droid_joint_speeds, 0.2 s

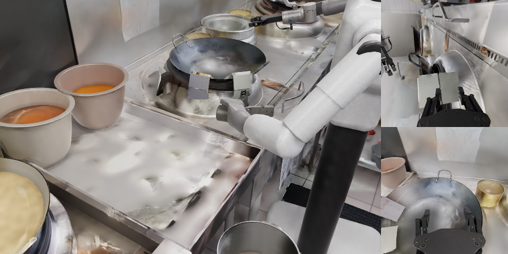R joints 101 102 -127 -98 82 -10 11, 489 -480 346, 95 18 -24, 18 -98 -2, 70. L joints -35 23 65 -70 59 -46 5, 381 -116 149, -1 -96 -28, -7 28 -96, 36. Camera 69 1132 875, 34 -75 -56, -91 -42 0

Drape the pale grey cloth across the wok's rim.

[0.00, 0.00, 0.00, 0.00, 0.00, 0.00, 0.00, 0.02, -0.15, 0.52, -0.17, -0.76, -1.13, -0.08, -1.23, 0.51]
